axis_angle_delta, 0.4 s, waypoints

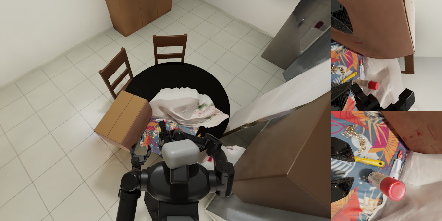R 409 87 70, 50 11 -86, 31 -95 6, 30. L 271 242 200, 96 -11 -25, -11 -99 -1, 92. Camera -36 59 1340, 46 1 -89, 2 -100 0

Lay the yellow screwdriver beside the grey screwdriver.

right position: 0.2 2.6 -0.1; rotation: 0.42 -0.04 -0.91 9.0; gripper: 3.2
